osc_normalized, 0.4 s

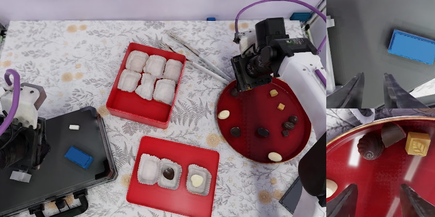R 464 -270 73, 29 9 -95, 29 -96 0, 41. L 259 256 229, 51 -13 -85, -25 -97 -1, 17. Camera 146 -1 755, 34 -2 -94, -3 -100 1

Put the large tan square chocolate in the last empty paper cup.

[0.081, -0.074, -0.072, 0.000, 0.004, -0.064, 0.10, 0.000, 0.000, 0.000, 0.000, 0.000, 0.000, 0.60]
